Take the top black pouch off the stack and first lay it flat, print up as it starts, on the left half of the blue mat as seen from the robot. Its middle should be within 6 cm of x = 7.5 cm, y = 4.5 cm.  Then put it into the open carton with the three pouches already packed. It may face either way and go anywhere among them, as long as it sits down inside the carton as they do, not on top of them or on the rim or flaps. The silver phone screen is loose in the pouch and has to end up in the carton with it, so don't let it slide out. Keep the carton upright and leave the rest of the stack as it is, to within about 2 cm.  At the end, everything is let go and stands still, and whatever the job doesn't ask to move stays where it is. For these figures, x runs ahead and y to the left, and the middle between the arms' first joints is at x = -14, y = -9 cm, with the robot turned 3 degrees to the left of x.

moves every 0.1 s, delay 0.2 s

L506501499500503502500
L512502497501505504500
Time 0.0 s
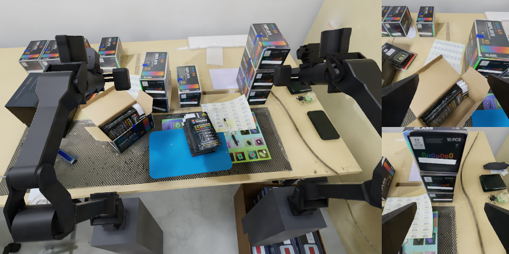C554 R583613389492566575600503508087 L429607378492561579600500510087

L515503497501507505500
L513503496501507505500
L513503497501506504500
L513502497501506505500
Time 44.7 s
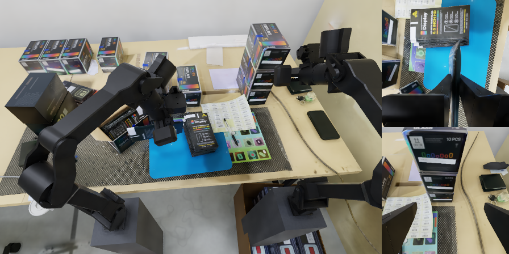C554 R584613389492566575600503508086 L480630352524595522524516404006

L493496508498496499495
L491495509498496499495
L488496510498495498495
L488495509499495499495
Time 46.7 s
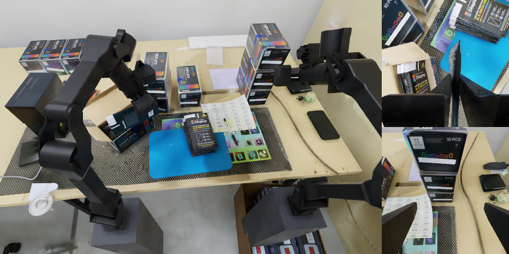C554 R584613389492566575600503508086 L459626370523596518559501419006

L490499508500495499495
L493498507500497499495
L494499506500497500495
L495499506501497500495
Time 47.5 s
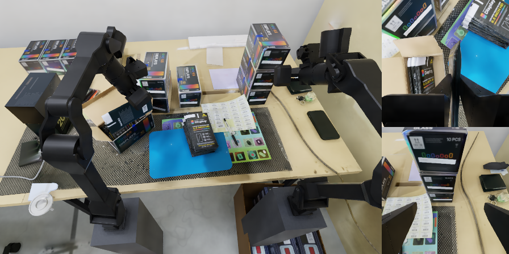C554 R584613389492566575600503508086 L452627375523595519568499427006

L495499505
L496499504501498500495
L496499504501498500495
L497500503501498500495
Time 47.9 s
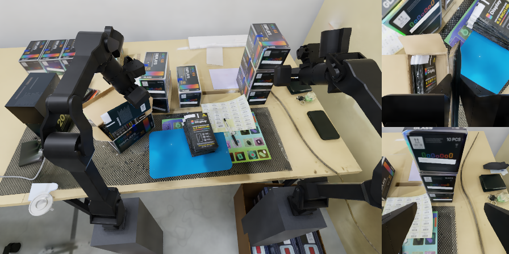C554 R584613389492566575600503508086 L450628376522595520570498429006

L497499503501498500495
L497499503501498500495
L496499504501498500495
L496499504500498500495
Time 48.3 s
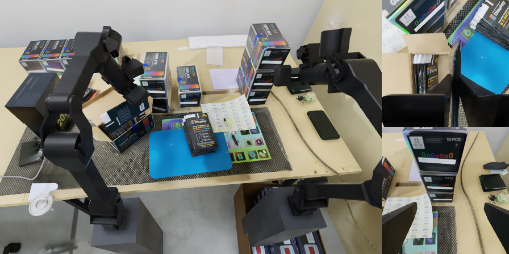C554 R584613389492566575600503508086 L449628377522595520572498431006

L496500504500498500495
L497499504501498500495
L497499503
L498499502
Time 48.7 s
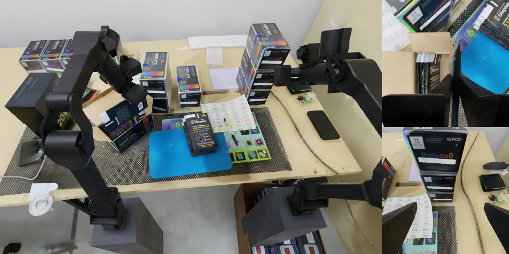C554 R584613389492566575600503508086 L448628379522595521574498433006

L499498501
L500498501
L500498501
L499498501
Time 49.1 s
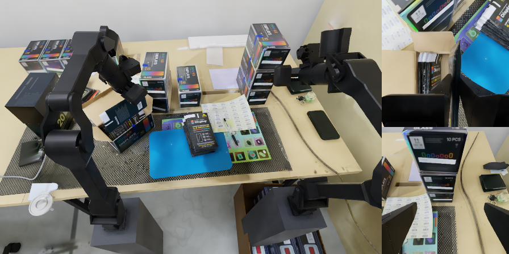C554 R584613389492566575600503508086 L447629379521595521575498434006

hold
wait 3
L497504499
L494510498501500499495
L494512497501501498495
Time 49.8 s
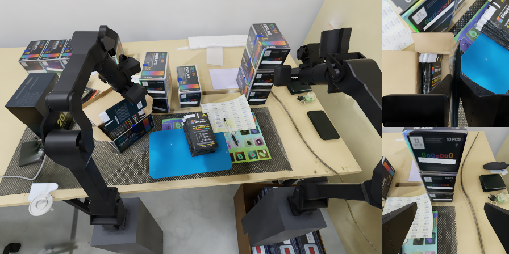C554 R584613389492566575600503508086 L447628379521595522575498434006

L498512498
L500514500
L501511500
L500511500
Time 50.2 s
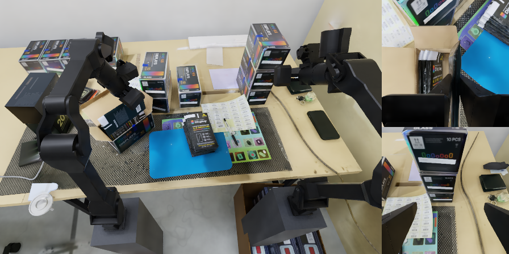C554 R584613389492566575600503508086 L445633378523595523574498433006

L500513500
L501515500
L501511500
L500511500
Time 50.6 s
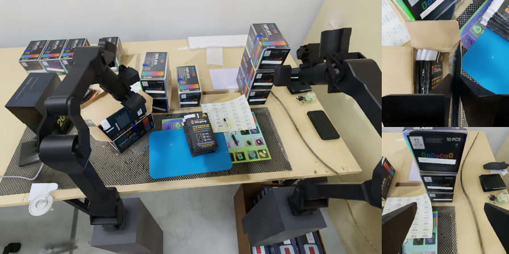C554 R584613389492566575600503508086 L445638379523595523574498433006

L500513500
L500516500
L500515500
L500514500
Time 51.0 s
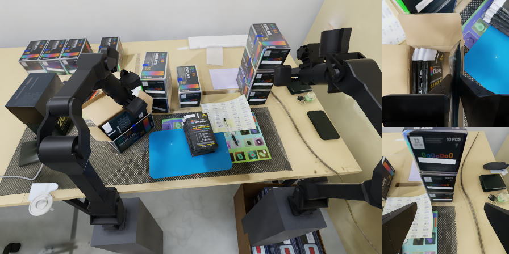C554 R584613389492566575600503508086 L445643379523595523574498433006

L501510500
L501510500
L500509501
L500510500
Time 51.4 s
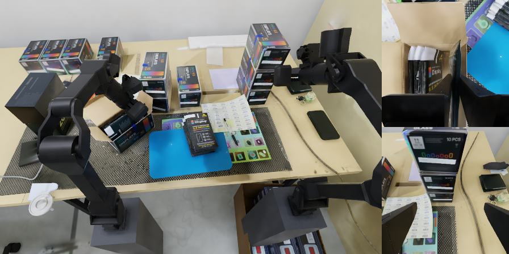C554 R584613389492566575600503508086 L445647379523595523574498433006

L500509500
L500509500
L500508500
L500507500
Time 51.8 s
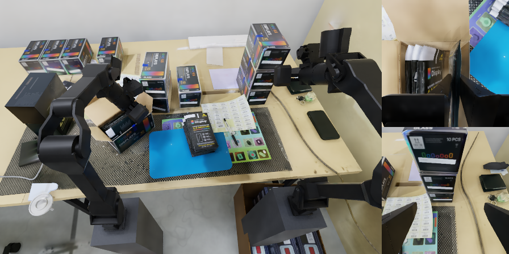C554 R584613389492566575600503508086 L445651379523595523574498433006

L500506500
L500504500
L500505500
L500506500
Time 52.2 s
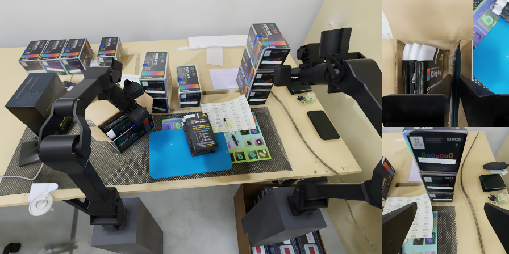C554 R584613389492566575600503508086 L445653379523595523574498433006

L500506500
L499505500
L500506500
L500506500
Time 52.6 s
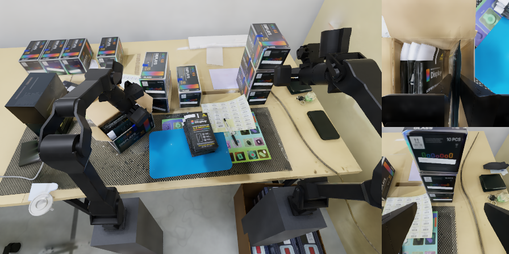C554 R584613389492566575600503508086 L445655379523595523574498433006

L500505500
L500504500
L500505500
L500505500
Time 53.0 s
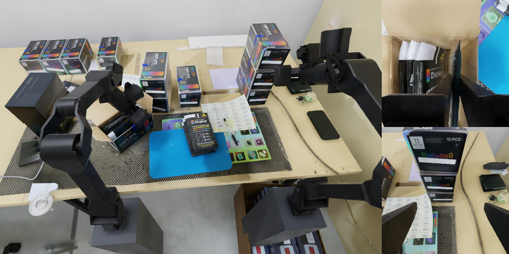C554 R584613389492566575600503508086 L445656379523595523575498433006

L500503499
hold
hold
hold
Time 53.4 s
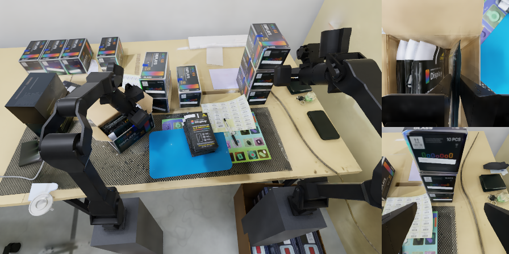C554 R584613389492566575600503508086 L445658379523595523574498433006

hold
L500500501500500500514
L498500502500500500513
L496500504500500500515
L494501506
L492499507
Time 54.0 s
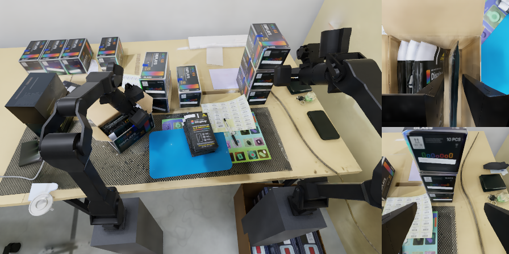C554 R584613389492566575600503508086 L444657380523595523574498433021

L491497508
L493492506
L496488504
L498486502
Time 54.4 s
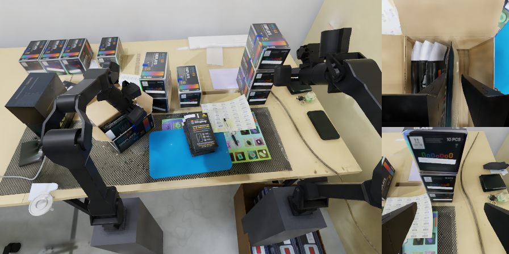C554 R584613389492566575600503508086 L441656383523595523575498433020

L498486502
L498488502
L499488501
L500487500
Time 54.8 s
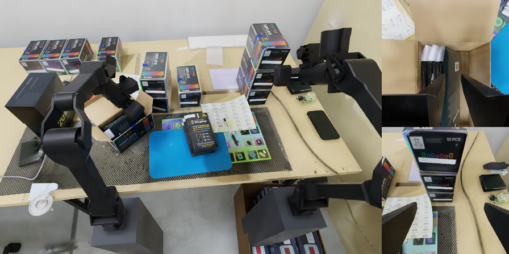C554 R584613389492566575600503508086 L440651384523595523574498433020

L500486500
L500485500
L500486499
L500486500
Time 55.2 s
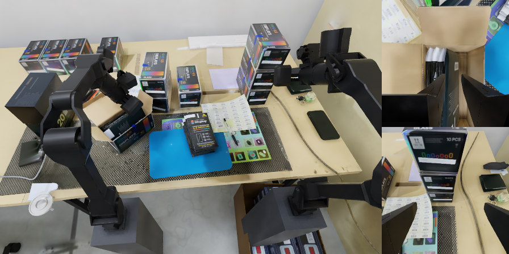C554 R584613389492566575600503508086 L440646384523595523574498433020

L499487500
L500487500500500500525
L501487499500500500525
L501486499500500500512
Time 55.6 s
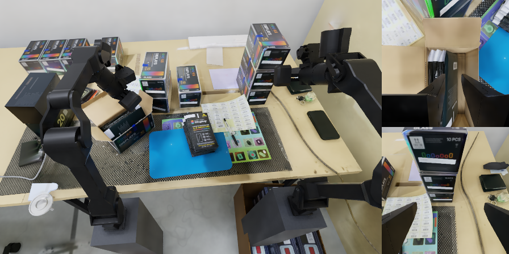C554 R584613389492566575600503508086 L440639384523595523574498433033

L502486499
L502486499
L501492499
L499497499
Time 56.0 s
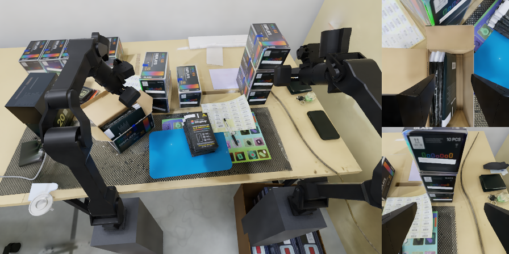C554 R584613389492566575600503508086 L441633384523594523574498433045

L500501500
hold
hold
hold
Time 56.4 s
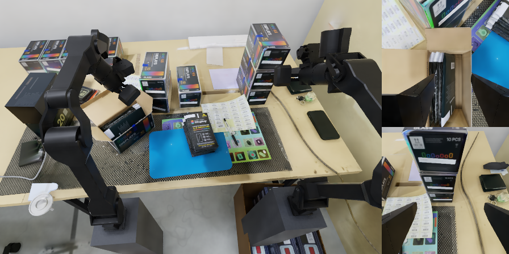C554 R584613389492566575600503508086 L441633383523594523574498433045

hold
hold
hold
hold
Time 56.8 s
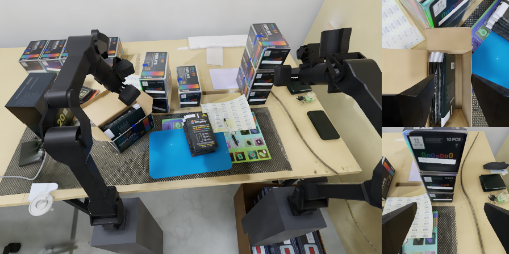C554 R584613389492566575600503508086 L441633383523594523574498433045

hold
hold
hold
hold
